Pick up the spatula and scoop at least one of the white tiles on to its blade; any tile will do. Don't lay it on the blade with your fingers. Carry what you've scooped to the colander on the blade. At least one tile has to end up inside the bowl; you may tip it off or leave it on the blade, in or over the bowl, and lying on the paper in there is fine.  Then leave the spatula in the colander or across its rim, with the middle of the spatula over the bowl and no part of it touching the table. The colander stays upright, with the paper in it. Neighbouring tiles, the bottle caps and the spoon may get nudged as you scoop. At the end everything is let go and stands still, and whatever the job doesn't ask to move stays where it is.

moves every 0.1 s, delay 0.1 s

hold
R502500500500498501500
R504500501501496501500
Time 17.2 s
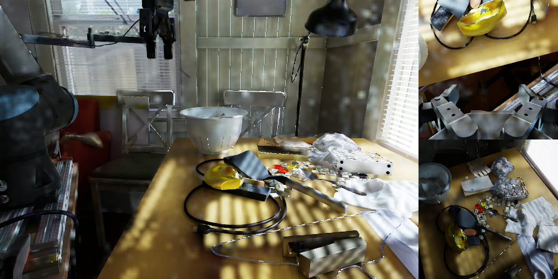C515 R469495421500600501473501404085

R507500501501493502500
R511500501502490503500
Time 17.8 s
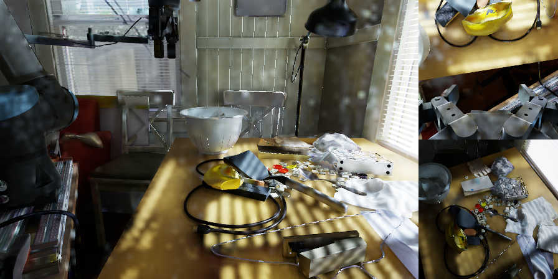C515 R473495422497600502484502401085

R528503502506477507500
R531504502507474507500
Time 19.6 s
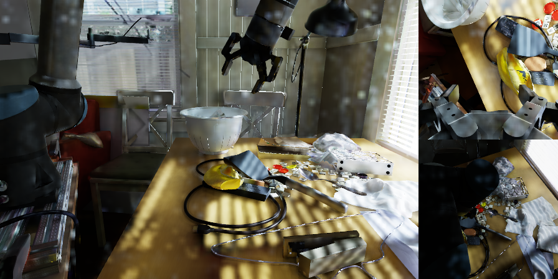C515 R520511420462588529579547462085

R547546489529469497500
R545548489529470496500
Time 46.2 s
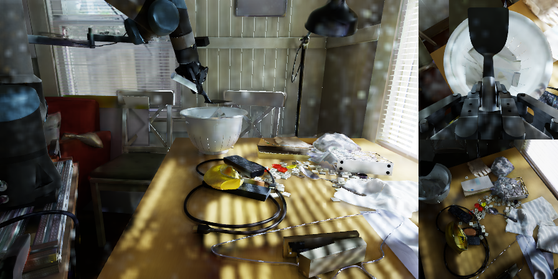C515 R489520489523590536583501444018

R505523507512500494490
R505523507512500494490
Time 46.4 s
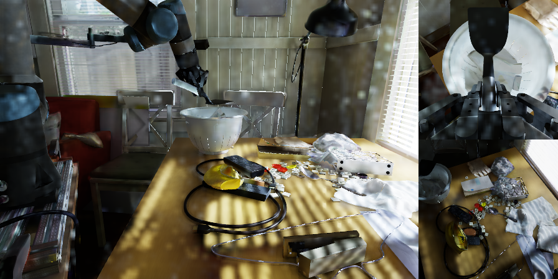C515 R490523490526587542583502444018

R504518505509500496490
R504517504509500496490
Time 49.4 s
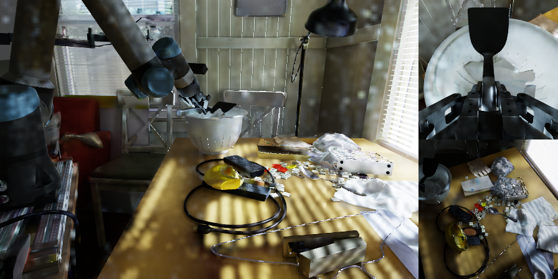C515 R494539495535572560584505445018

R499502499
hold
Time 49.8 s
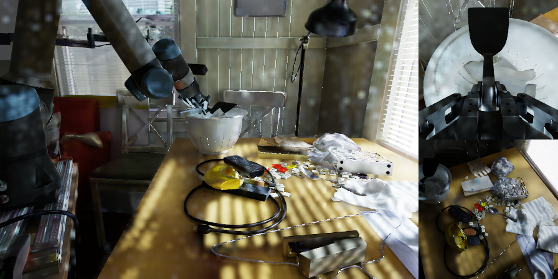C515 R494539495535571561583505445018

hold
hold
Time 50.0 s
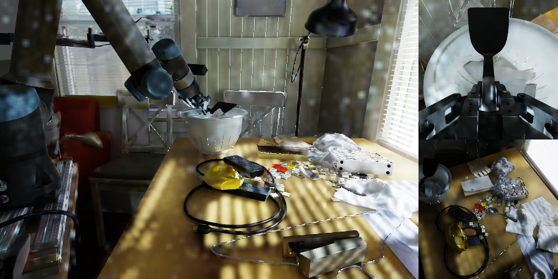C515 R494539494535571561583505445018

R500500500499500500525
R500500500499500500525
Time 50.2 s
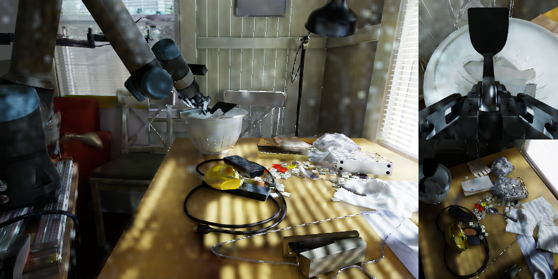C515 R494540494535571561583505445018

R500500500499500500525
R500499501500500500525
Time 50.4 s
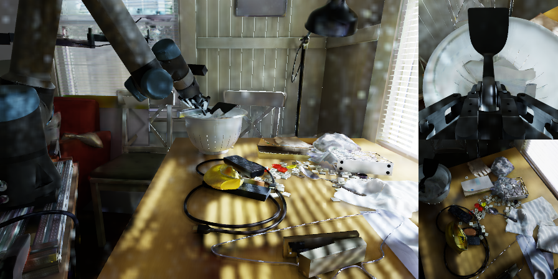C515 R494540494535572560583505445020

R499492499500500499520
R498486498500500499506
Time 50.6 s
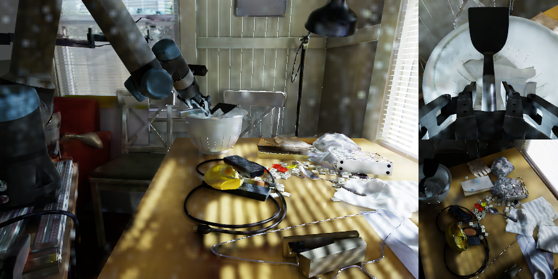C515 R494540494535572560583505445042

R498484497
R497481496
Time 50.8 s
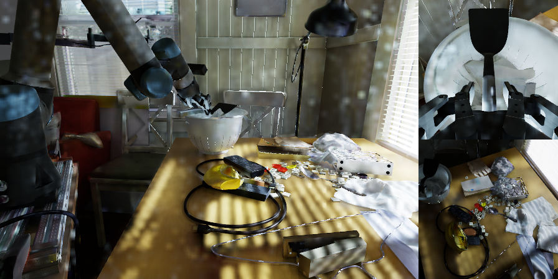C515 R493539494535572560583505445042

R496479494
R496478493
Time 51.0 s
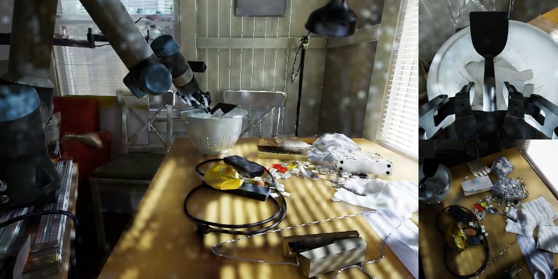C515 R493536494535572560583505445042

R495477492
R495477493
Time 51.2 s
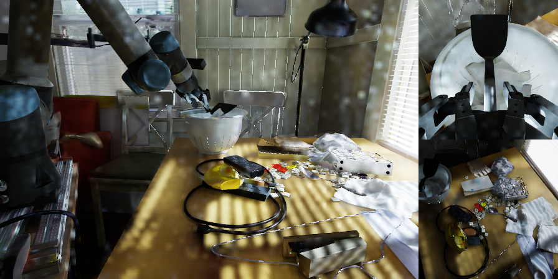C515 R493534493536572560583505445042

R495477493
R495476493
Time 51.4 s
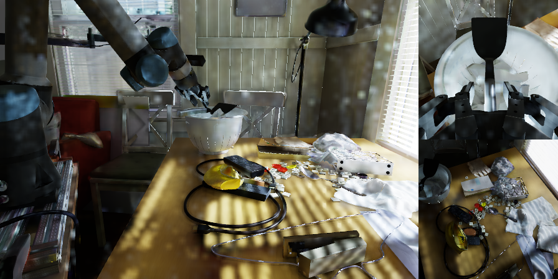C515 R492532492536572560583505445042

R496479493
R497485495
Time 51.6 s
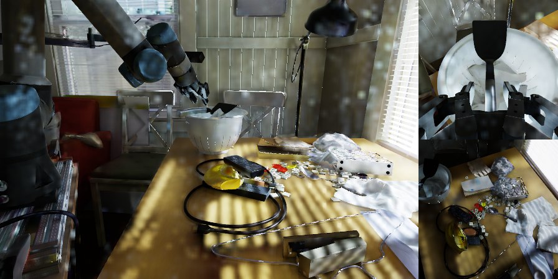C515 R492529492536572560583505445042

R498490496
R499494498
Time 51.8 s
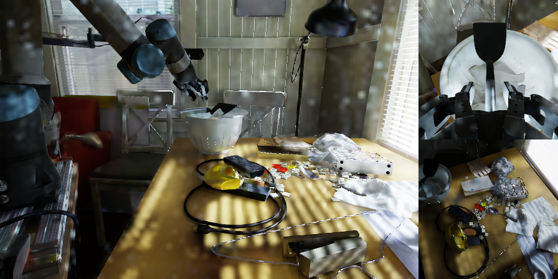C515 R491527491536572560583505445042

R499497498
R499498499
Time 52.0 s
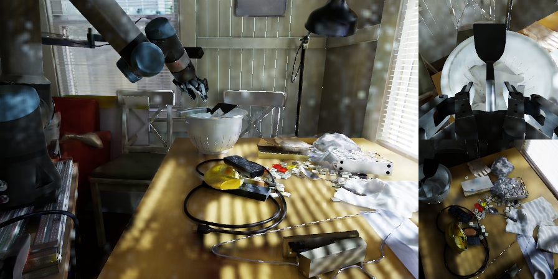C515 R491526491536572560583505445042

hold
hold
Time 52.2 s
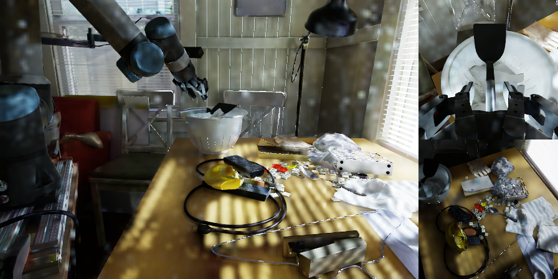C515 R491526491536572560583505445042

hold
hold
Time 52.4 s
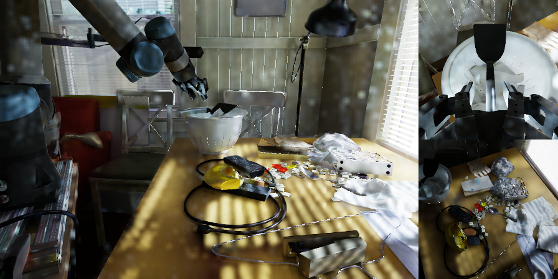C515 R491526490536572560583505445042

hold
hold
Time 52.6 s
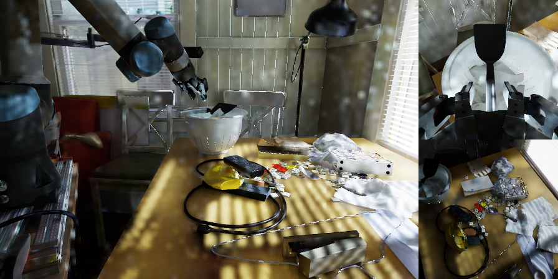C515 R491526490536572560583505445042

hold
hold
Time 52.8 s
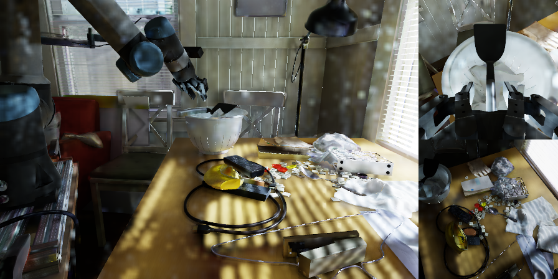C515 R491526490536572560583505445042

hold
hold
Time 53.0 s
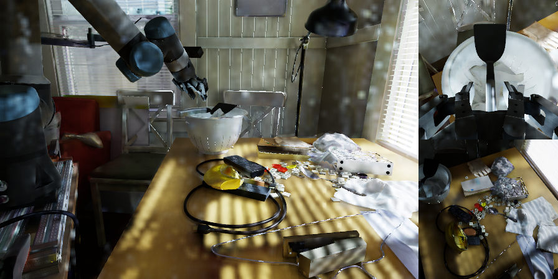C515 R491526490536572560583505445042

hold
hold
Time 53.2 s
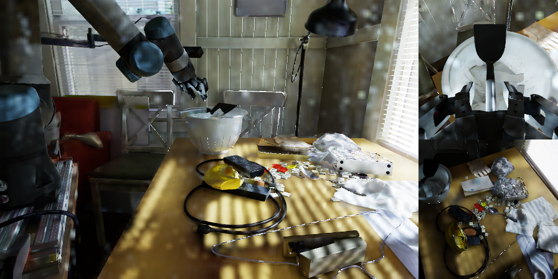C515 R491526490536572560583505445042

done
